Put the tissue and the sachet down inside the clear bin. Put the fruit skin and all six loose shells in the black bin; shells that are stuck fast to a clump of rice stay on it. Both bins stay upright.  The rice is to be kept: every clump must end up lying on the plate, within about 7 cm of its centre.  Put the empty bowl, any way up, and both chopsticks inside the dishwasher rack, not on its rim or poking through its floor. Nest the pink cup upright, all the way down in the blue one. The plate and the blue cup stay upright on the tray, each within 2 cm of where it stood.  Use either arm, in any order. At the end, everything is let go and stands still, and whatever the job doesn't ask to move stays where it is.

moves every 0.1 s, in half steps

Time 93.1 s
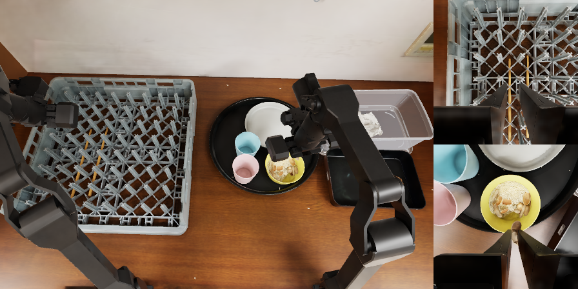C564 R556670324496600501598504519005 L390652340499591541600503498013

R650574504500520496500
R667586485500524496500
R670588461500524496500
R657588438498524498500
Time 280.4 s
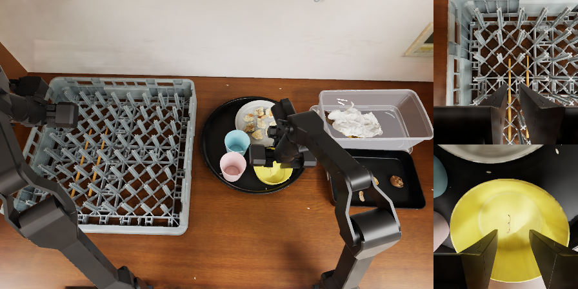C564 R544694326492600501600508497036 L390651340498591541600503498013

R508510500499498486500
R504510500500498494500
R500510500
R502512500
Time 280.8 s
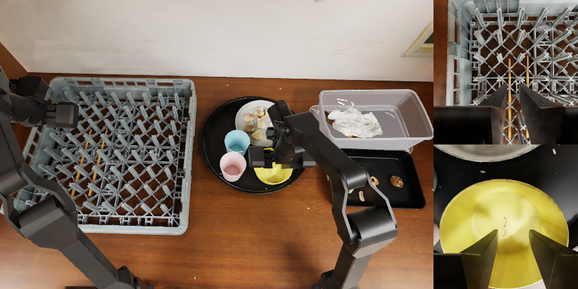C564 R545696326497600501600503497036 L390651340498591541600503498013

R500512498
R500508498
R500508498
R500510500
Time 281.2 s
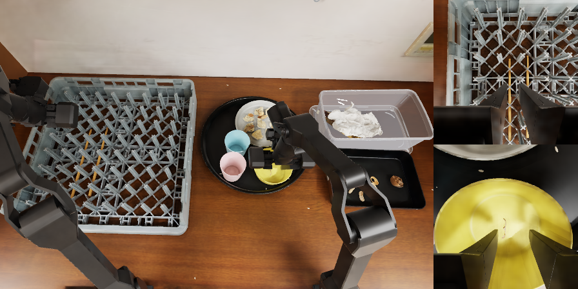C564 R545697326497600501600503497036 L390651340498591541600503498013

R502512498
R500512498
R500510498
R500510498
